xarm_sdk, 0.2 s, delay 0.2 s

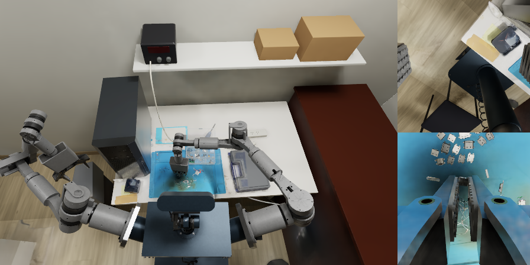R 305 63 22, 0 0 -100, -11 -99 0, 8. L 199 502 325, -4 -3 -100, 68 -73 0, 81. Camera -134 -25 1243, 51 -1 -86, 0 -100 2
right.set_servo_cartesian([305.0, 62.9, 22.1, 180.0, 0.3, -6.5])
right.set_gripper_position(81)
left.set_servo_cartesian([198.7, 501.5, 324.5, -179.9, 2.8, 43.1])
left.set_gripper_position(850)

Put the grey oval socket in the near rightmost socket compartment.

right.set_servo_cartesian([322.5, 33.6, 60.5, 180.3, -0.1, 0.0])
right.set_gripper_position(45)
left.set_servo_cartesian([198.7, 501.6, 324.5, -179.9, 2.8, 43.0])
